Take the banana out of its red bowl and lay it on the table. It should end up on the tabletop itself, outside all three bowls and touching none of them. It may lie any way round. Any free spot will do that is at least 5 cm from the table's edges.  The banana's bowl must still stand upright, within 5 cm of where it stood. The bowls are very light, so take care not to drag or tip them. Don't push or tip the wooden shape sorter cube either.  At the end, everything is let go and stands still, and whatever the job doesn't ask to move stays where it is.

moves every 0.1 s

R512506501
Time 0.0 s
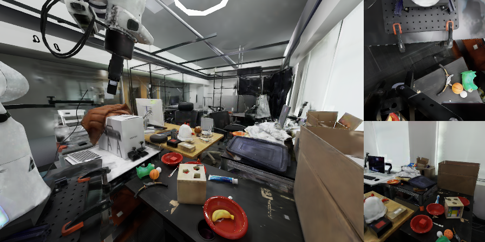C511 R443497345469595497451486586088e358413295

R523511501501502499500
R536518501501503499500
R545522500501504499500
R550523499501503499500
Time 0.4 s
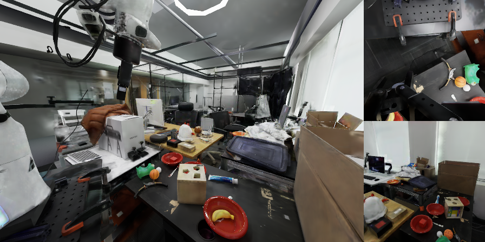C511 R449501346471596500453486587088e362411297

R552523498501503499500
R552524497502504498500
R552524497502504498500
R551525498502504498500
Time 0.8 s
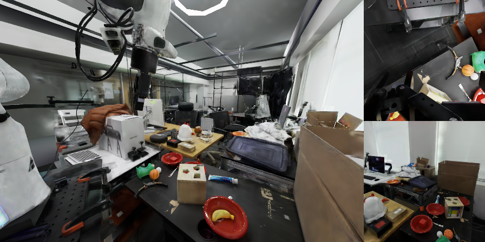C511 R464509345473596502457486589088e375407304

R550525499503505498500
R549525500503505498500
R548527500504506498500
R548528500504506498500
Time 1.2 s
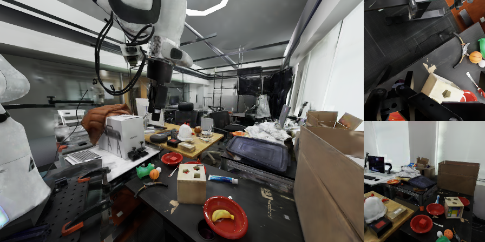C511 R477517345476597506462485591088e386406309

R548529500504506498500
R548530500504506497500
R547531500504506497500
R547531499504506497500
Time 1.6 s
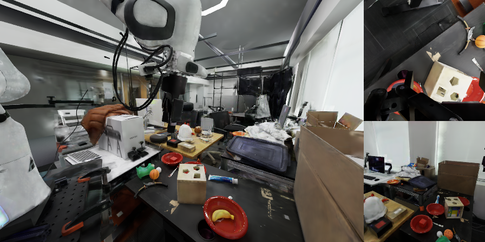C511 R488526345480597510467483593088e397406315

R546532499504506497500
R546533498503506497500
R546534498503506497500
R545535498503506497500
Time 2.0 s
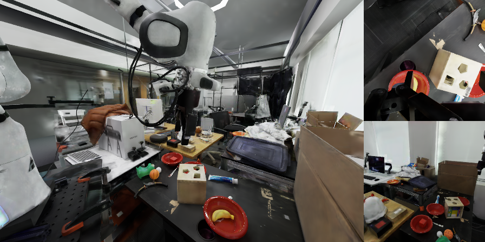C511 R498535345483598514473482594088e407409320

R545536499504506496500
R544536498503506496500
R543538498503506496500
R542539499503506497500
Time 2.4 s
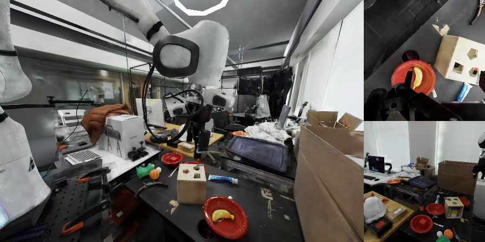C511 R510546345487598518479480596088e420414326

R542539500503506497500
R541541501503505496460
R540542502503505496460
R539543503503505496460
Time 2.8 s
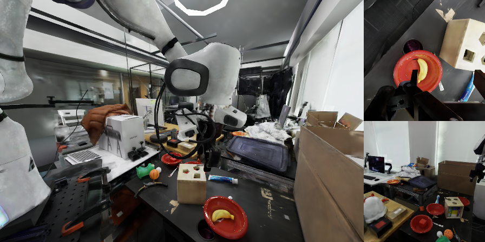C511 R518556344491597521484478596076e430420329

R537544503503504497469
R536545504503504497478
R535545504503504497487
R534546505503504496500
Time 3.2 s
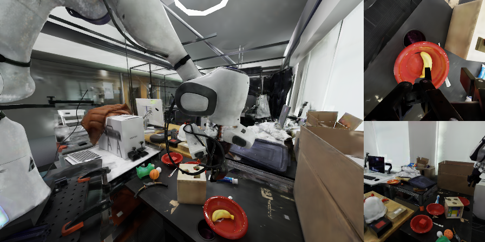C511 R527570345494597523489476597044e441430332

R532547506503503496500
R530548506503503497500
R527549507502502497500
R526549508502501498500
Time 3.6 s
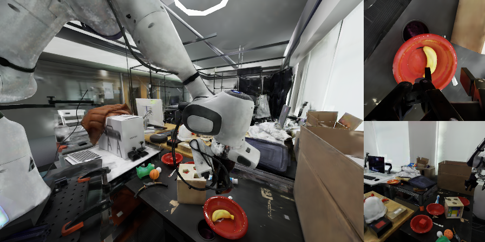C511 R532584346496597524492475597044e449440334

R523547509
R520536508
R517531507502500497500
R515526507502500497500
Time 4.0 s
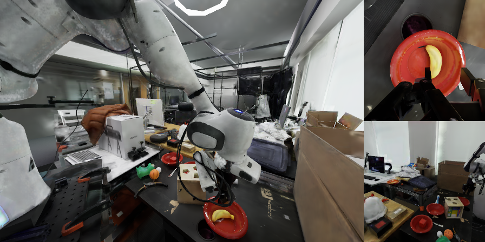C511 R535595348496597524492475597044e455449335

R513522507502500498500
R511520506
R510517505
R509512504
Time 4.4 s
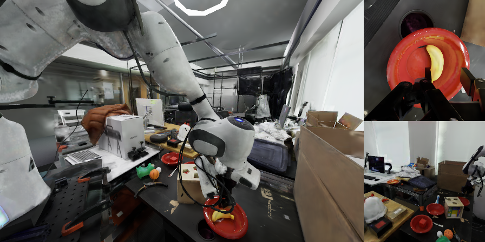C511 R536601349495597524491475597044e457454335

R509510504
R508509504
R507509504502500497500
R507510504
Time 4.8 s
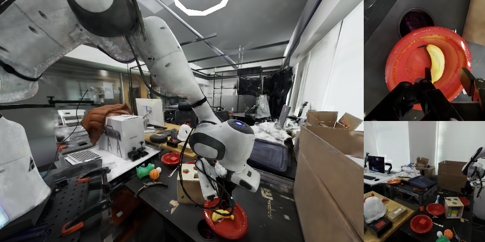C511 R537603350496597525491475596044e458456335

R506510504
R506508503
R506505502
R506502502
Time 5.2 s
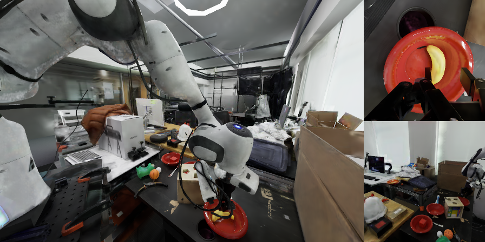C511 R537605350496597525491475596044e458458335

R506501502
R506501502
R506501502
R505501501
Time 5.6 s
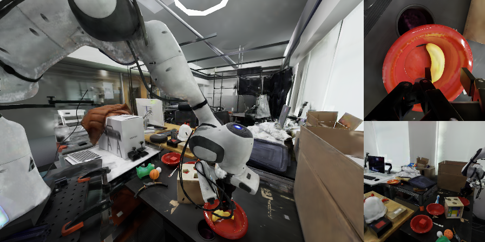C511 R538605351497597525491474596044e459458335

R503501500
hold
hold
hold
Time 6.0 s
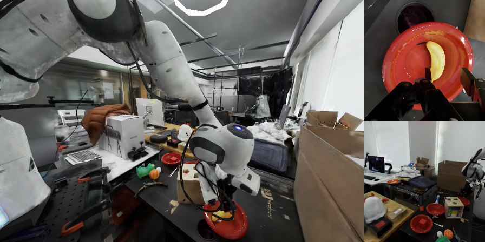C511 R539605350498596526491474596044e459458334

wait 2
R504509503
R508518505
R510532509499499501500
R511543511
R510541510
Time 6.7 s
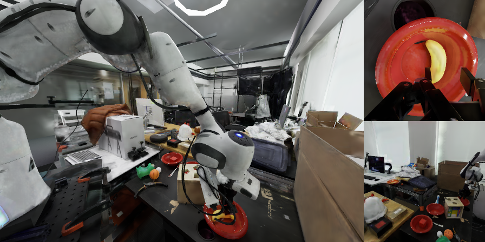C511 R540613353497596527490473596044e461465335

R509542510
R508542510
R507537509
R505532508
